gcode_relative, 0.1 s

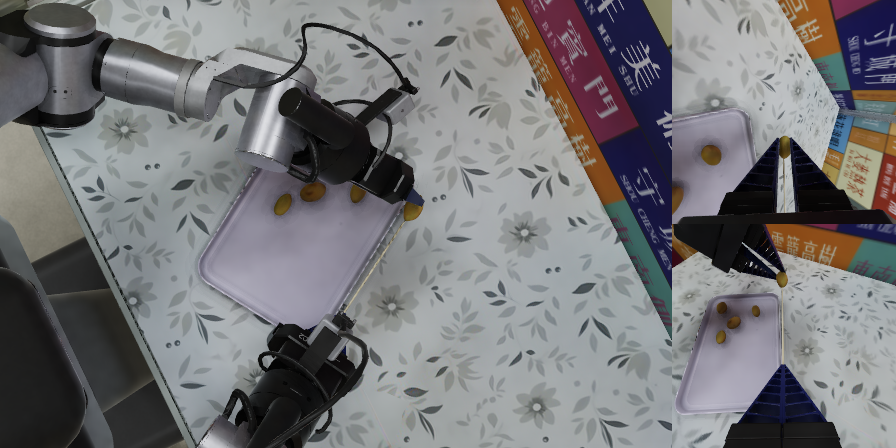R 332 -138 102, 63 36 -69, 49 -87 0, 2. L 498 -36 105, 48 -53 -70, 35 -62 70, 17. Camera 352 -67 1307, 3 4 -100, 89 -45 1

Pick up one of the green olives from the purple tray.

T1 G91 G1 X0.0 Y0.0 Z0.0 A0.0 B0.0 C0.0 S0.0
T2 G91 G1 X-2.9 Y-1.4 Z0.0 A0.0 B0.0 C0.0 S13.9
